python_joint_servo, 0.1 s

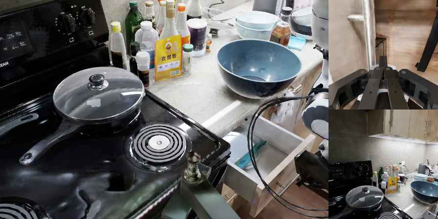R joints -1 39 -13 -147 148 155 -72, 290 -115 -90, 28 3 -96, -96 -8 -28, 0. Camera 82 571 667, 61 -48 -63, -62 -79 0
arm.servo_j([-0.013, 0.674, -0.234, -2.568, 2.577, 2.707, -1.263])
arm.gripper.move(0.000)

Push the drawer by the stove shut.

arm.servo_j([-0.002, 0.697, -0.235, -2.476, 2.618, 2.599, -1.268])
